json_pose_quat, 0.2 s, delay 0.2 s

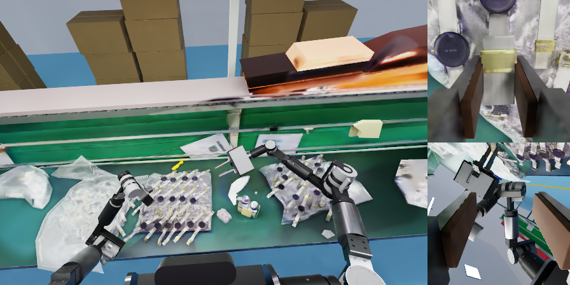R 568 -95 249, -22 91 -34, -75 -38 -54, 36. L 520 298 84, 10 -12 -99, -75 -66 0, 17. Camera -58 -39 1146, 68 -3 -73, -7 -100 -2
{"right": {"position": [0.568, -0.095, 0.249], "rotation": [0.475, -0.765, 0.288, 0.326], "gripper": 0.036}, "left": {"position": [0.520, 0.298, 0.084], "rotation": [0.032, 0.908, -0.411, 0.072], "gripper": 0.017}}

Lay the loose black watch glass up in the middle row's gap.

{"right": {"position": [0.575, -0.093, 0.244], "rotation": [0.441, -0.733, 0.359, 0.372]}, "left": {"position": [0.510, 0.308, 0.071], "rotation": [0.032, 0.908, -0.411, 0.071], "gripper": 0.011}}
